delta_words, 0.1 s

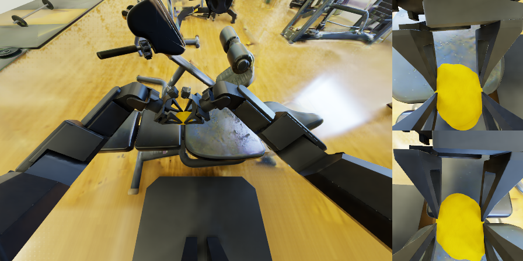R -39 369 278, -74 67 -5, -6 0 100, 55. L -67 367 277, 74 67 -1, -1 0 -100, 53. Base. Camera 479, 0 87 50, 100 0 0

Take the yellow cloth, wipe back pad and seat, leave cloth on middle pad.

R right 0 tipaway 0 close 4 L right 0 tipaway 0 open 28 B500500500
